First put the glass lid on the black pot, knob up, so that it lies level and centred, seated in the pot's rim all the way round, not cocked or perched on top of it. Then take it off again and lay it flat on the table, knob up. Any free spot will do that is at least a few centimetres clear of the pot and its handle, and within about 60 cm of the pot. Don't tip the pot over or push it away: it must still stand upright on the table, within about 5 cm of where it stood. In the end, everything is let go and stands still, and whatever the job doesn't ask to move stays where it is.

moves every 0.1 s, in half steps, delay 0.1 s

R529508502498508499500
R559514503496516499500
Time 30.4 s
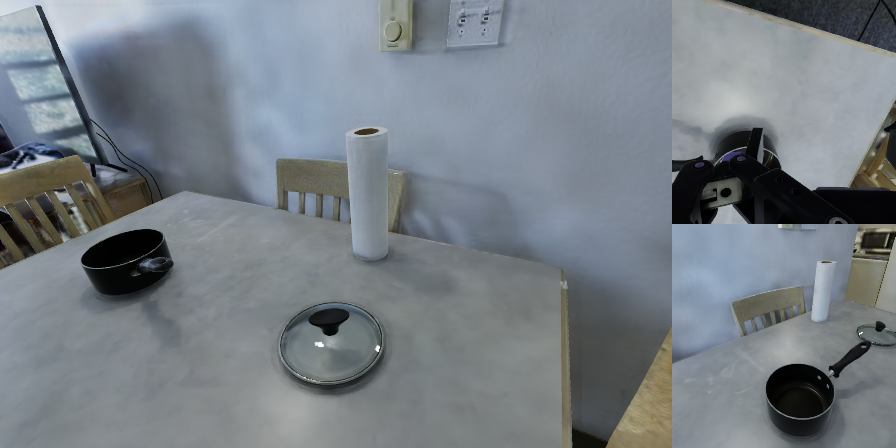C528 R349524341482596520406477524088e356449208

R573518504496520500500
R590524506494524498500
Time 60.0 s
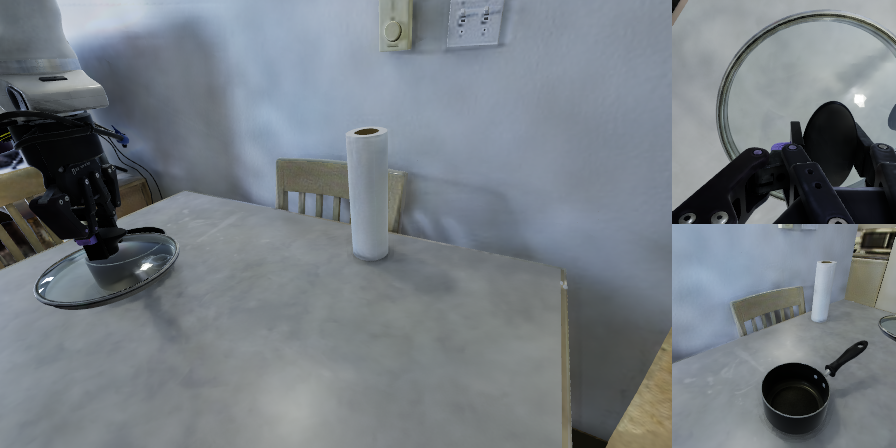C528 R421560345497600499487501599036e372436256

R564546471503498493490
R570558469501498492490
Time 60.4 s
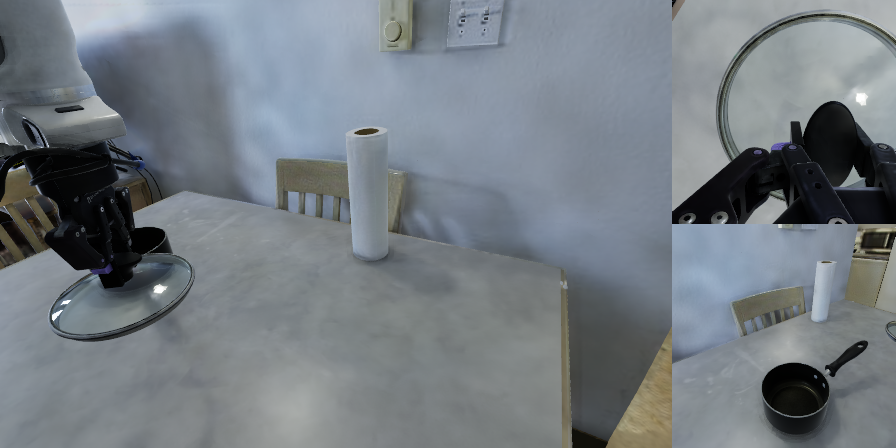C528 R428567339497600500487499599036e374436257

R563560479500498494490
R566570478
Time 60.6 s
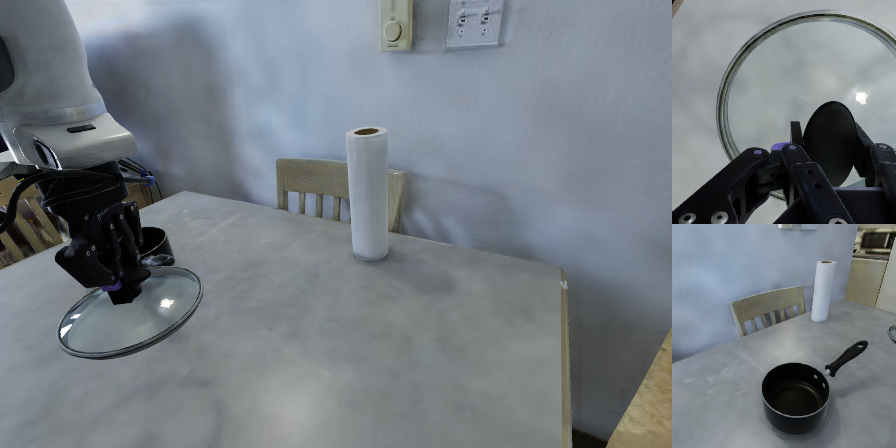C528 R430570337497600500487500599036e375436258

R556558483
R552566488
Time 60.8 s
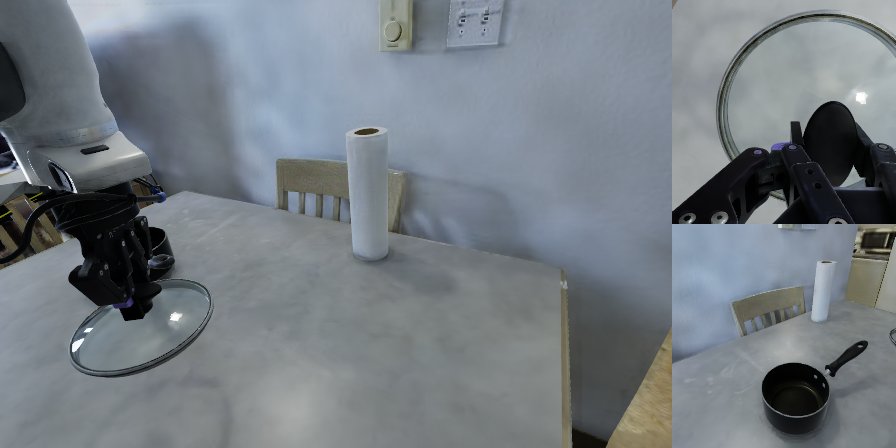C528 R434576333498600500486500599036e377437261

R548572491
R551582489
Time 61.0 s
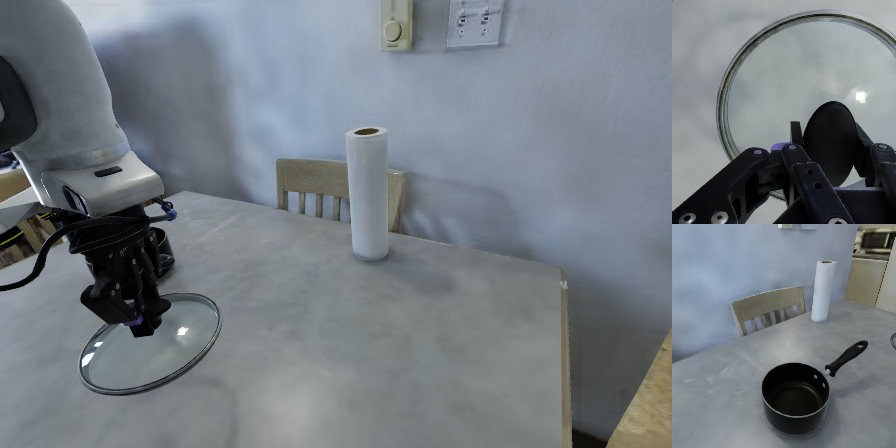C528 R437580331498600500486500599036e379438265

R546568492
R543576493
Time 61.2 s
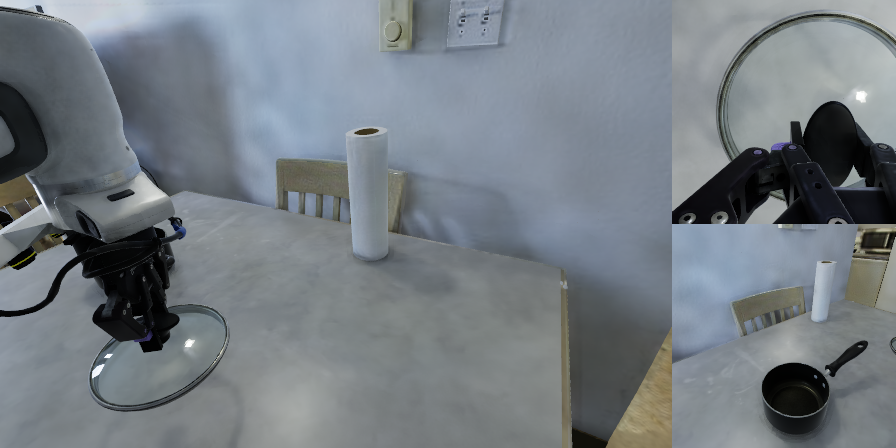C528 R439585330498600500486499599036e381439269

R541582498
R535566505
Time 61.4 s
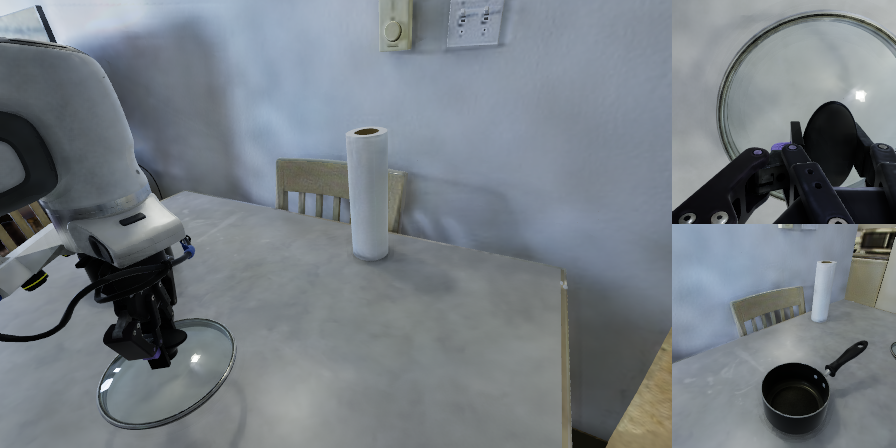C528 R440591328498600500486500599036e383441273

R531560509
R526554516
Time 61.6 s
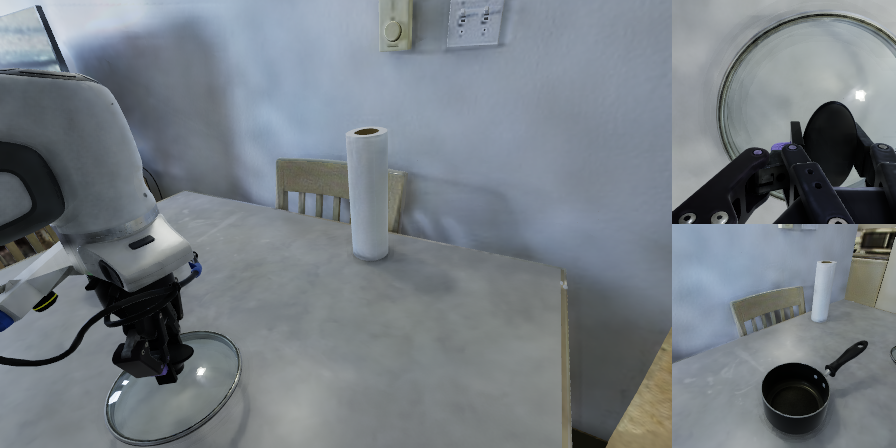C528 R441596326498600500487500599036e386442277

R526544523
R523538524
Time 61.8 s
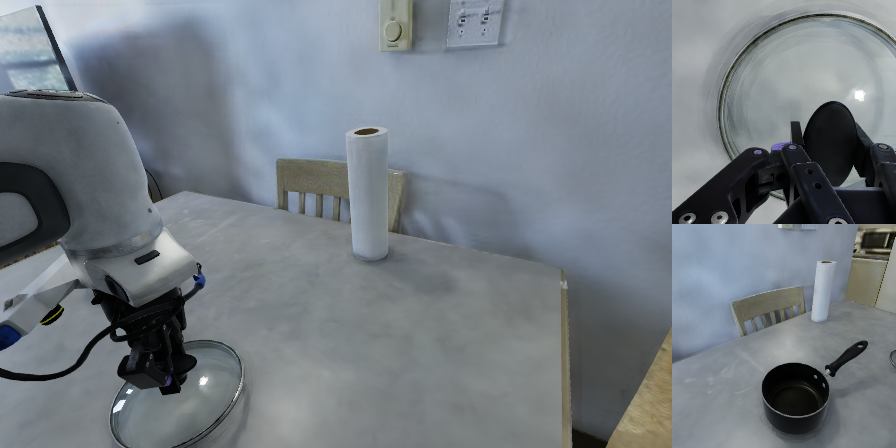C528 R441599326498600500487500599036e387444280

R523528524
R523522524
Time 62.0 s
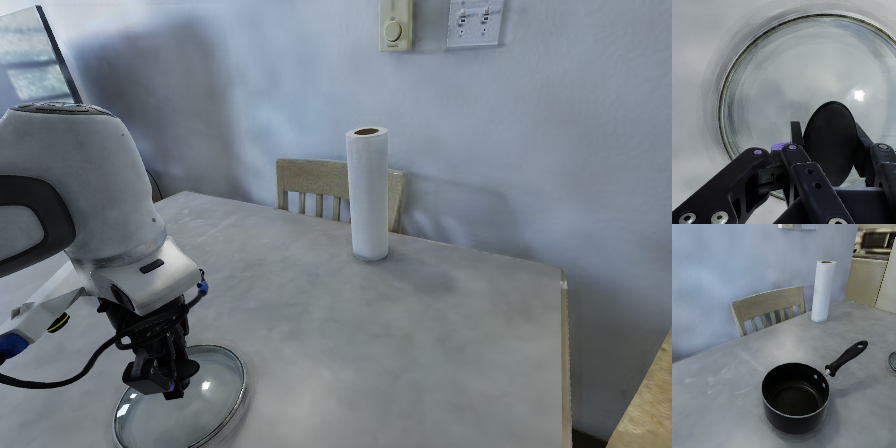C528 R442602326498600499487500599036e388445282

R521514523501500496529
R522510521501500496529
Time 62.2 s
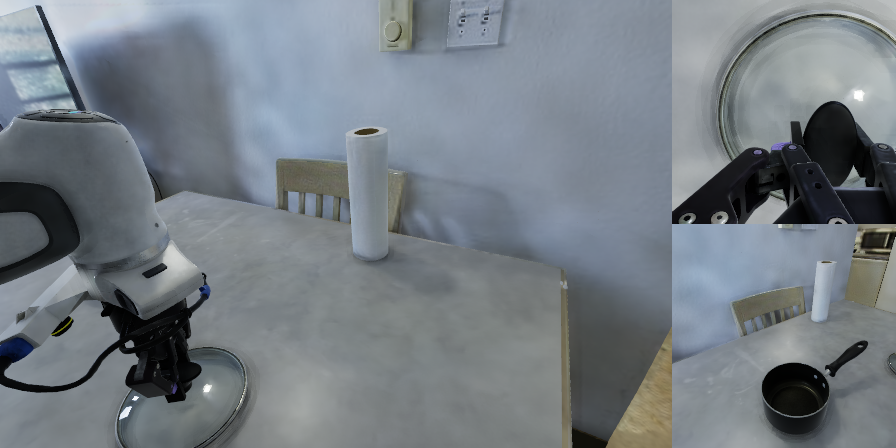C528 R442603326498600499487501599036e389446284

R520508520501500496529
R518508520501498496521
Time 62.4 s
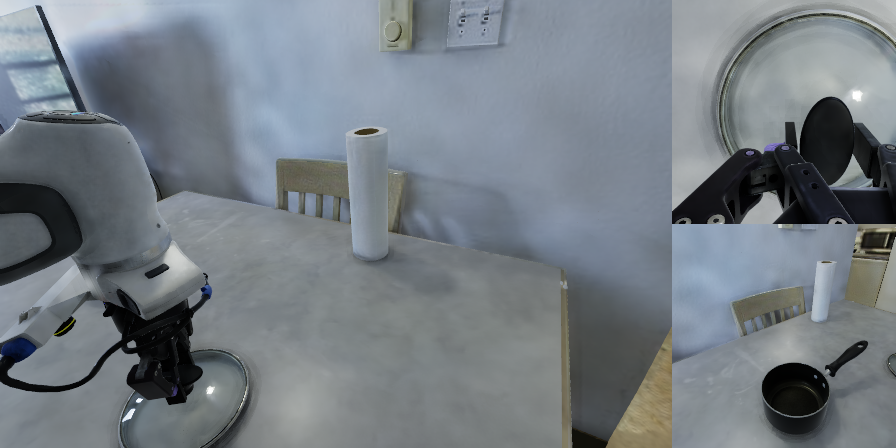C528 R442603326499600499487500599049e389446284

R515508516501498498512
R515510516
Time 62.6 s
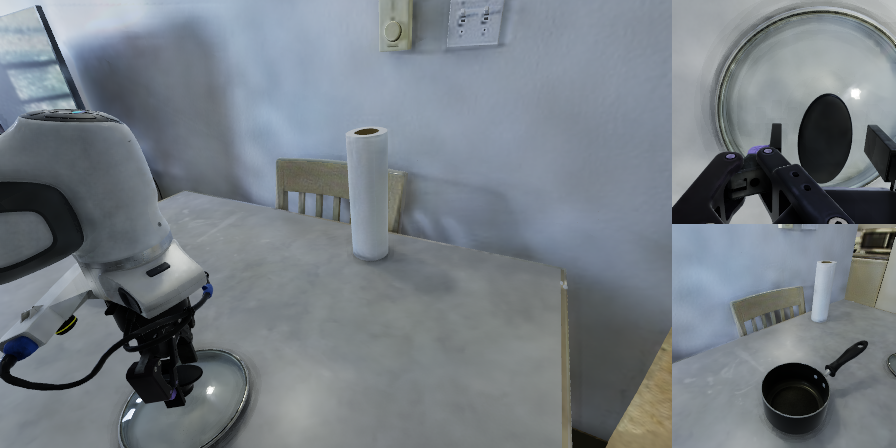C528 R443603327499600500487500599064e389446284

R514510514
R510510508
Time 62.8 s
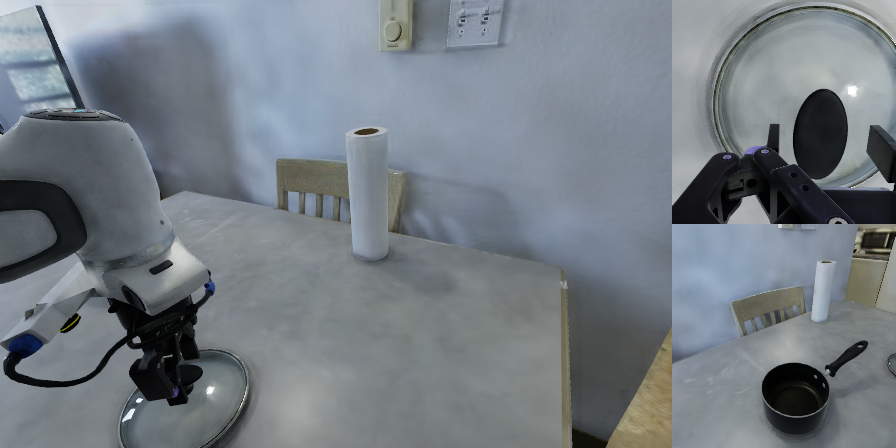C528 R443603328499600500486500599066e389446284

R507510505
R502506501
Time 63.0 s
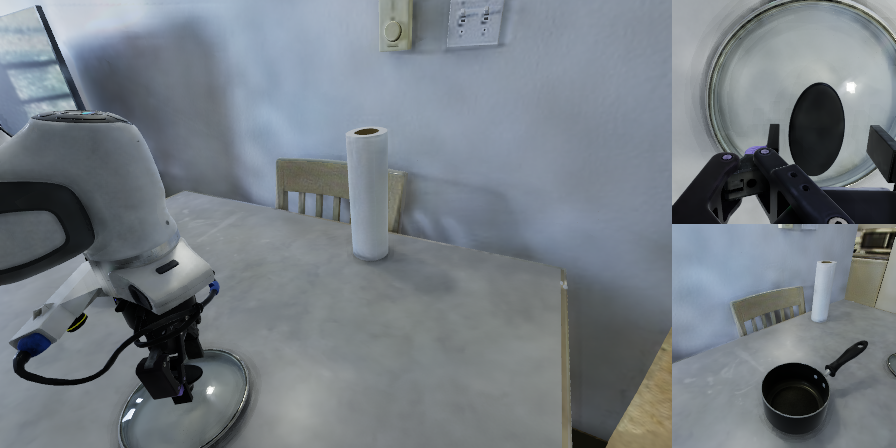C528 R444604328500600500486500599066e390447285

hold
hold
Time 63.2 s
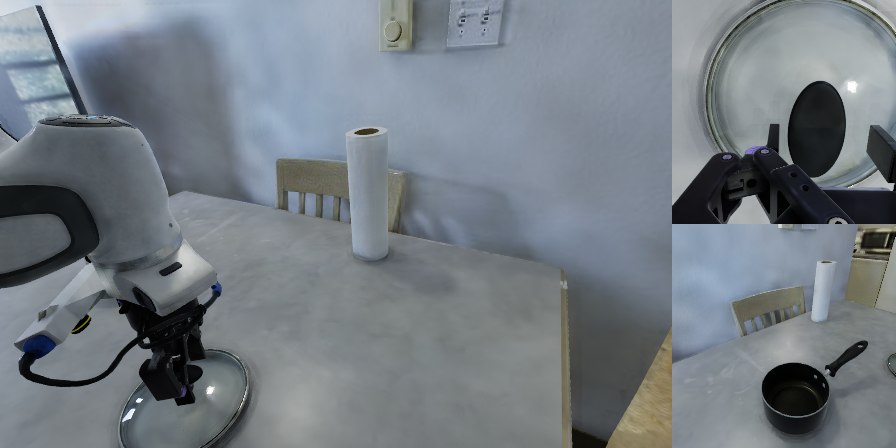C528 R445604329500600500486500599066e391448286

R498494499
R498464499501500498507
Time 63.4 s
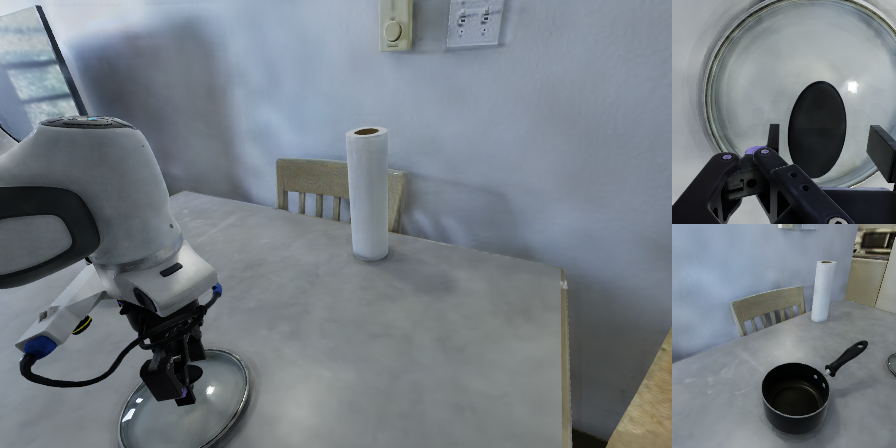C528 R445605329500600499486500599066e391448286

R498434499501500498507
R496392499500500500513
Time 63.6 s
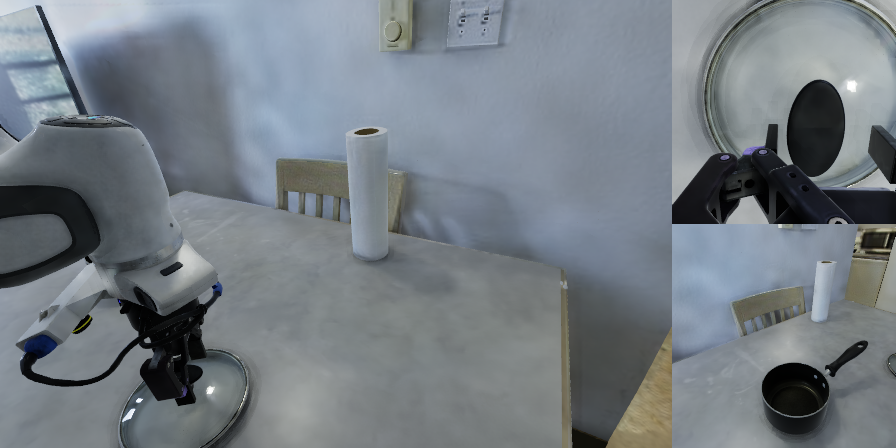C528 R445604329500600500485500599070e390447286

R489360494499502502507
R482346491499504504513
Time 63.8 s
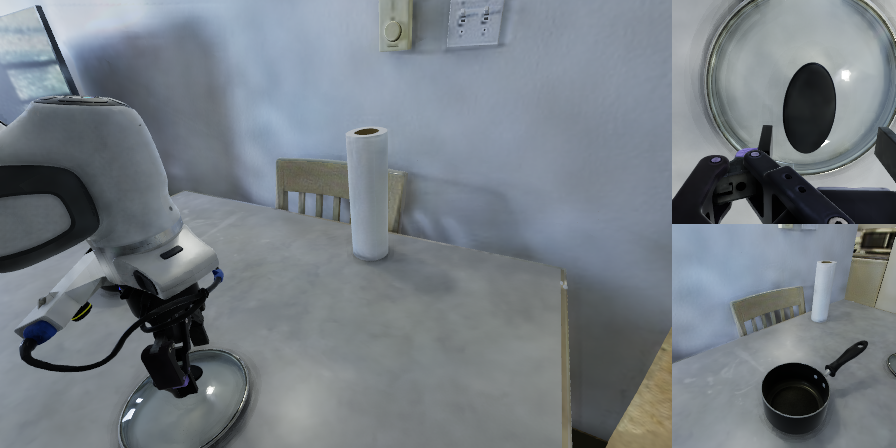C528 R447598330501600500484500599078e388445282

R479346488499504504507
R477390483499504504505
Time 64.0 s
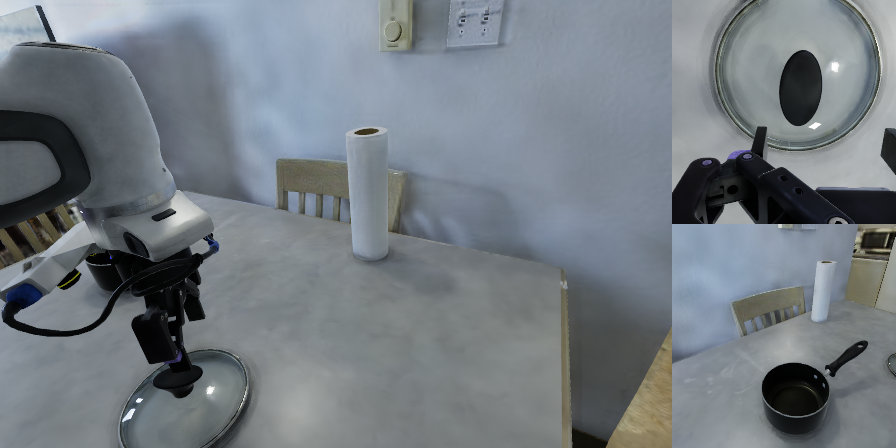C528 R447587331501600501484499599085e385441274

R477434481
R478474479495504502500
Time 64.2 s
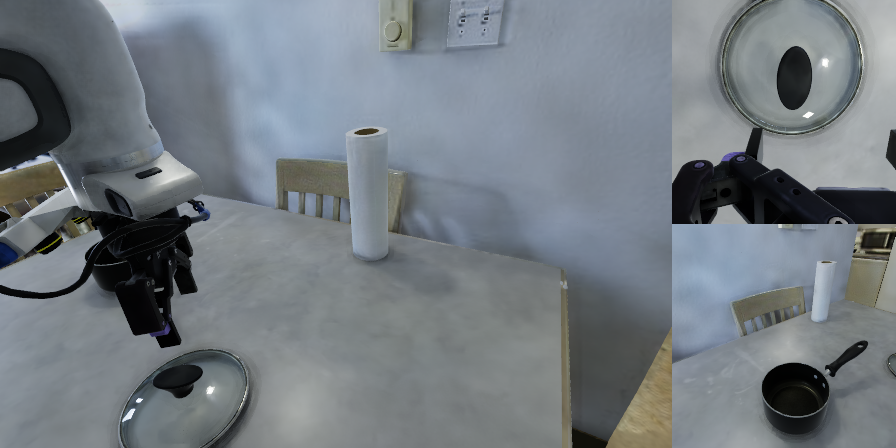C528 R447578331501600503484498599088e381439267

R478498479493504502500
R480504480493504502500
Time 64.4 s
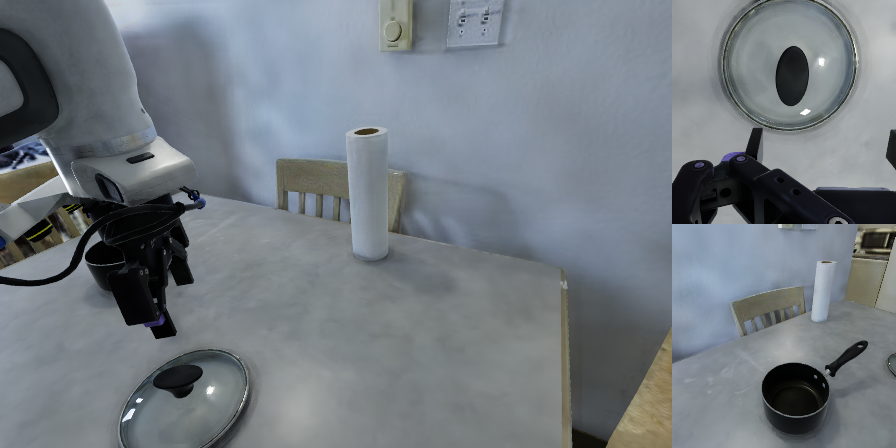C528 R447576331501600503485497599088e380438265

R482502480493504502500
R486498486495502502500
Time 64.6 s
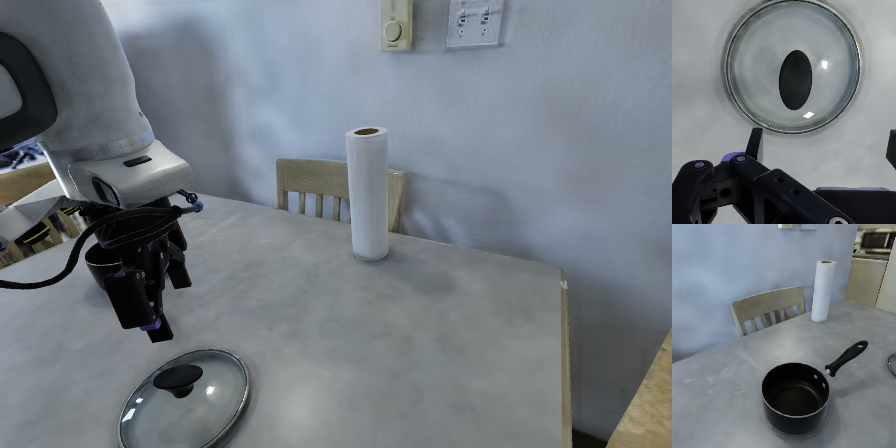C528 R446577330501600502485498599088e380438265

R491494490
R495492496
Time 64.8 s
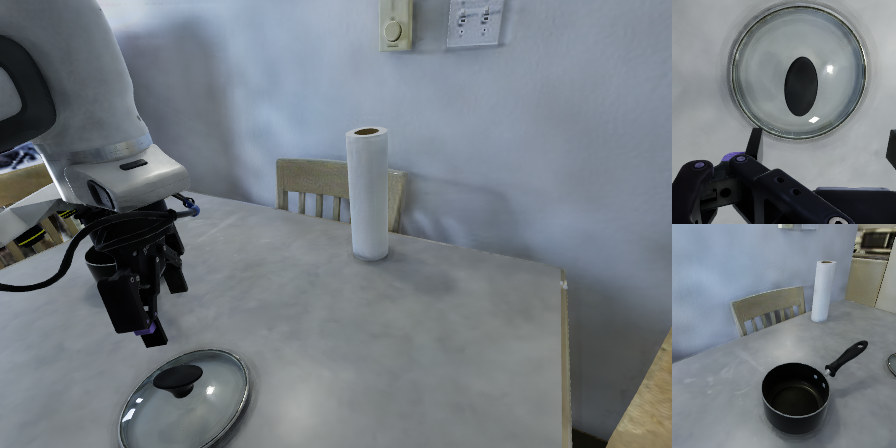C528 R445577329500600500486500599088e380438264

R497494497
R498496499
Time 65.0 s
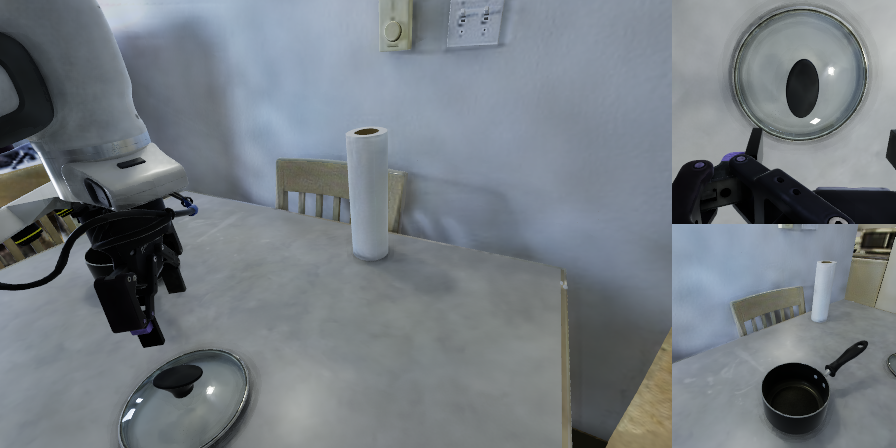C528 R445577329500600500486500599088e380438264

hold
hold
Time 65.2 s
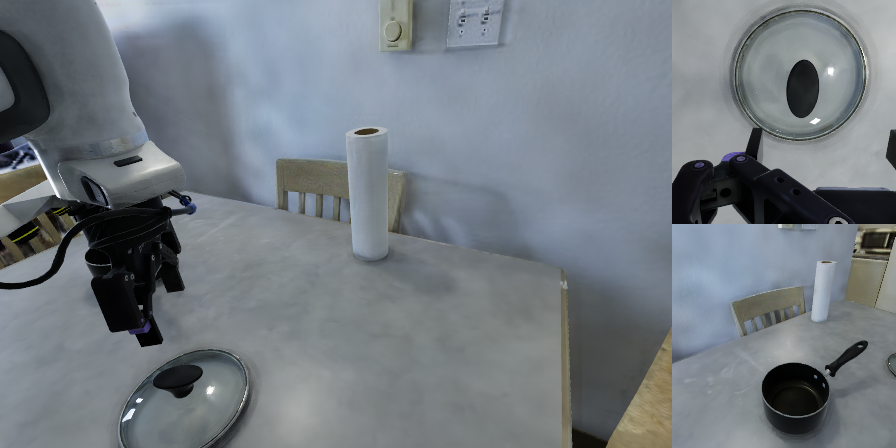C528 R444576329500600500486500599088e379438263

hold
hold
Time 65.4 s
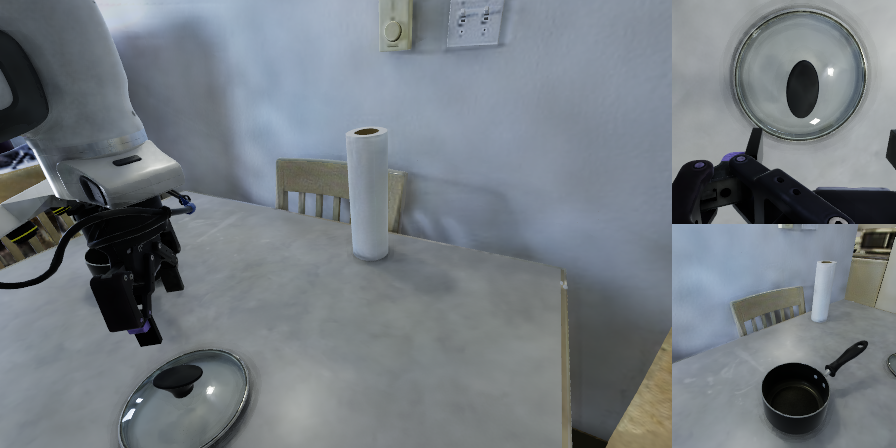C528 R444576329500600500486500599088e379437263

hold
hold
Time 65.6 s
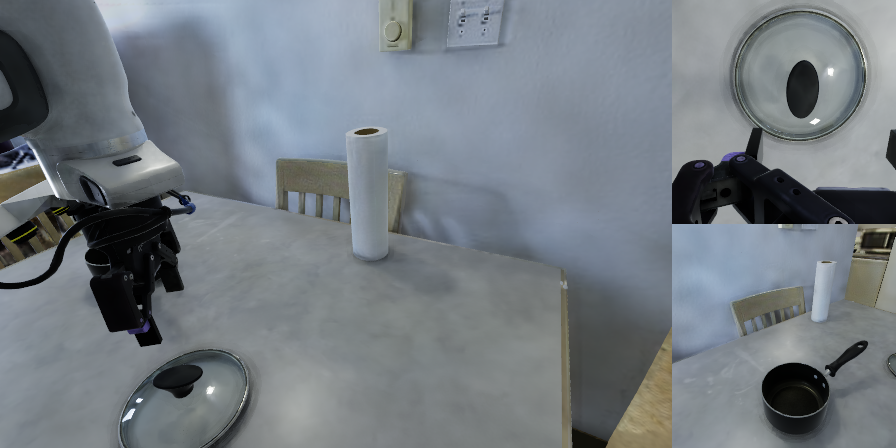C528 R444576329500600500486500599088e379437263

hold
hold
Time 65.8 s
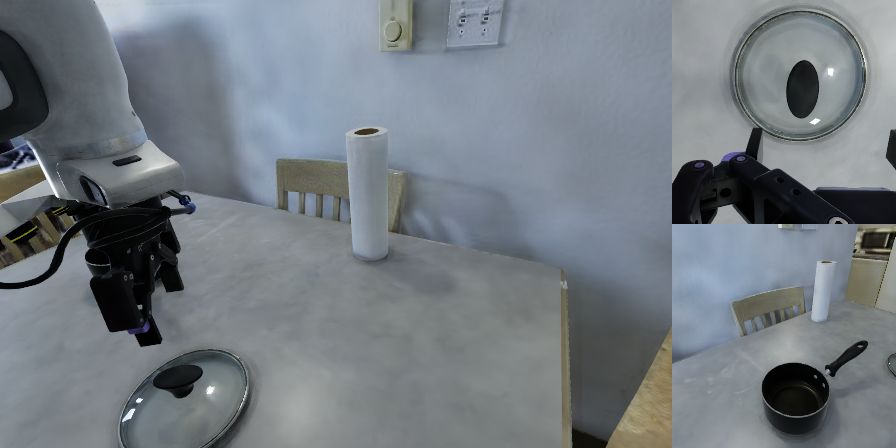C528 R444576329500600500486500599088e379437263

hold
hold
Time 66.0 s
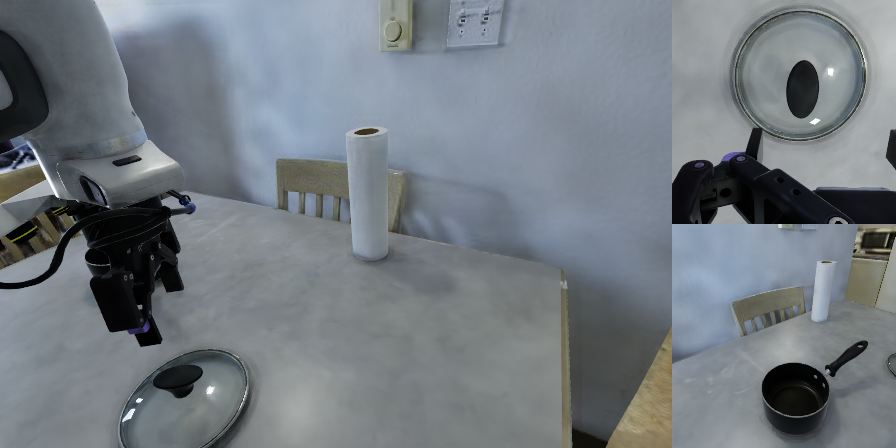C528 R444576329500600500486500599088e379437263

hold
hold
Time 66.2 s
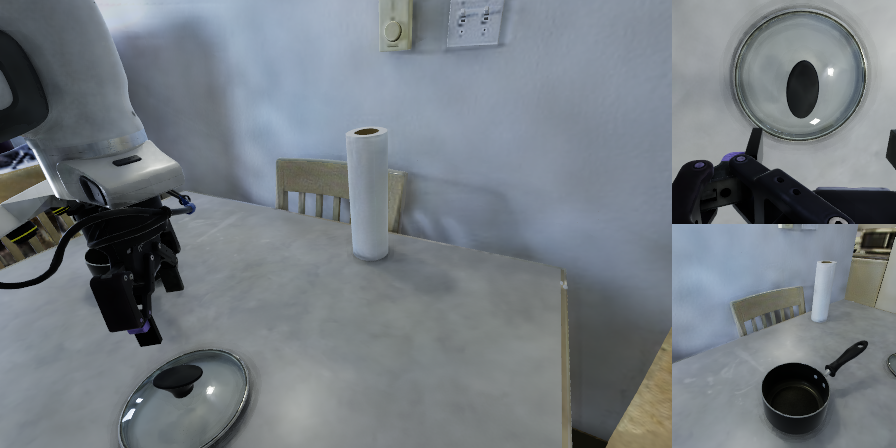C528 R444576329500600500486500599088e379437263

hold
hold
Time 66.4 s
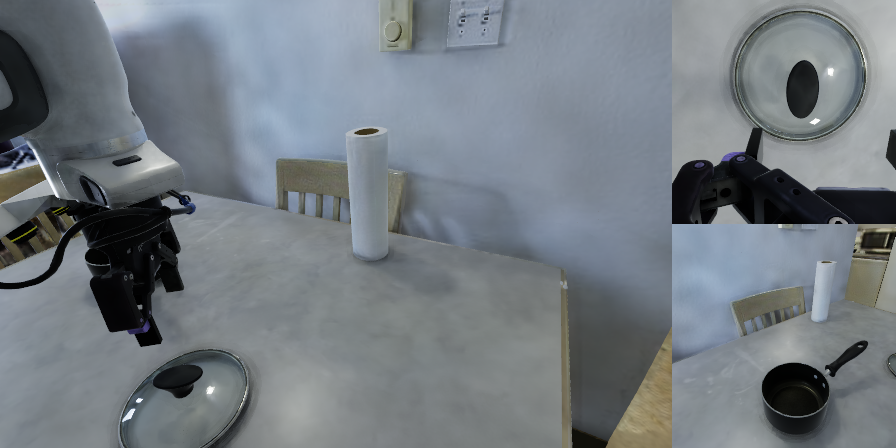C528 R444576329500600500486500599088e379437263

done
